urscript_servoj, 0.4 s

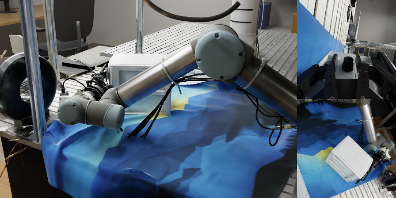R joints 19 -32 67 -131 -170 -12, 815 36 70, 33 -93 -18, 16 -13 98, 42. Camera 33 1107 564, 44 -82 -37, -88 -48 1
servoj([0.3361, -0.5567, 1.1729, -2.2937, -2.9627, -0.2008])
rq_move(131)

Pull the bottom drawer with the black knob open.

servoj([0.3357, -0.5546, 1.1730, -2.2959, -2.9661, -0.2017])
rq_move(253)
